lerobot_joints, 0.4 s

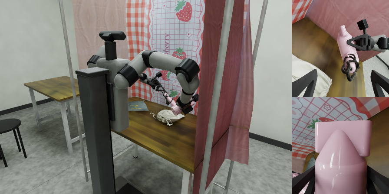R joints -32 90 -71 -123 111 -17 -16, 406 -241 176, 81 44 -38, 2 -67 -74, 66. L joints -35 43 -40 -100 68 37 -49, 452 -17 250, -4 -98 -21, -75 -11 66, 75. Camera -639 -755 651, 73 60 -34, 64 -77 0
{"right_j1.pos": -32.4, "right_j2.pos": 90.1, "right_j3.pos": -71.3, "right_j4.pos": -122.9, "right_j5.pos": 111.2, "right_j6.pos": -17.4, "right_j7.pos": -15.7, "right_grip.pos": 73, "left_j1.pos": -34.9, "left_j2.pos": 43.0, "left_j3.pos": -39.5, "left_j4.pos": -99.6, "left_j5.pos": 67.9, "left_j6.pos": 36.9, "left_j7.pos": -49.4, "left_grip.pos": 84}

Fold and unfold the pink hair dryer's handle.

{"right_j1.pos": -31.5, "right_j2.pos": 88.4, "right_j3.pos": -72.6, "right_j4.pos": -126.7, "right_j5.pos": 114.8, "right_j6.pos": -26.4, "right_j7.pos": -13.1, "right_grip.pos": 27, "left_j1.pos": -33.9, "left_j2.pos": 41.6, "left_j3.pos": -39.0, "left_j4.pos": -98.8, "left_j5.pos": 69.4, "left_j6.pos": 36.2, "left_j7.pos": -48.4, "left_grip.pos": 85}
